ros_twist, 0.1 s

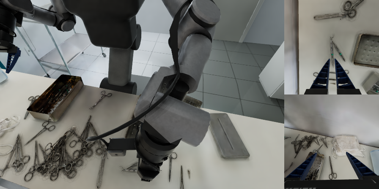R 338 -313 231, 78 21 -59, 28 -96 3, 101. L 462 296 54, 4 -17 -98, -98 -19 0, 15. Camera 620 328 536, -69 -18 -71, -25 97 0

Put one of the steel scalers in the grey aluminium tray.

right_twist: {linear: {x: 0.000, y: 0.000, z: 0.000}, angular: {x: 0.00, y: 0.00, z: 0.00}}
right_gripper: {position: 0.101}
left_twist: {linear: {x: 0.009, y: -0.011, z: -0.072}, angular: {x: -0.01, y: -0.03, z: 0.12}}
left_gripper: {position: 0.016}
